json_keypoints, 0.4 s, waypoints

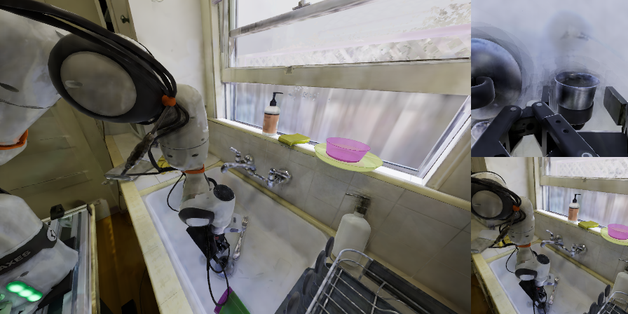R 436 -95 -154, -5 19 -98, -9 98 19, 60. Camera 238 -462 500, 58 67 -46, 76 -65 1
{"arm": {"points": [441.9, -117.9, -36.3, 440.1, -134.4, -161.8, 432.6, -56.1, -146.4]}}

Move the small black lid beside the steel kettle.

{"arm": {"points": [445.0, -118.8, -38.0, 444.9, -117.5, -159.6, 440.9, -78.3, -152.6]}}
